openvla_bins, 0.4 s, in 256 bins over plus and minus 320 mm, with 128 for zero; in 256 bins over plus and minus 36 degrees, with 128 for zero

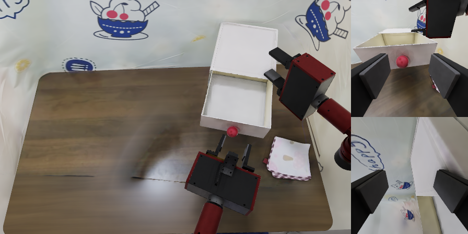R 261 -140 676, -50 -68 54, 13 56 82, 66. L 147 73 635, 40 -73 56, 92 35 -20, 55. Camera 831, -3 -42 -91

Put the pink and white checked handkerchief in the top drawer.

128 128 128 128 128 128 218 131 132 121 129 133 140 180
